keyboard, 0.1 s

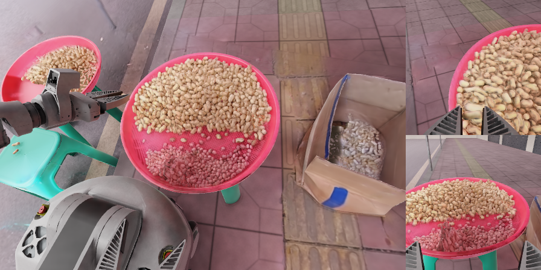R -164 439 15, 27 38 88, 96 -1 -29, 119. L -332 491 420, 39 64 66, 86 0 -51, 25. Camera 1054, -13 88 46, 99 14 0

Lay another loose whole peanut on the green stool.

L> x3
